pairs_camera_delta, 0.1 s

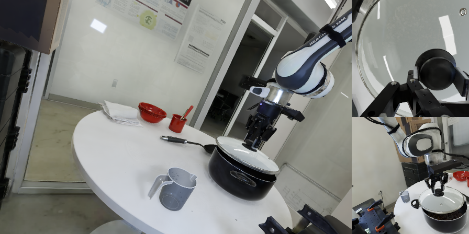R 278 97 726, -37 90 24, 18 32 -93, 47. Camera 338, 38 -89 -24

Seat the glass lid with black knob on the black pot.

position x=+13 y=+5 z=+11 rotation rx=+1.1 ry=-1.4 rz=+0.6 grip=-40
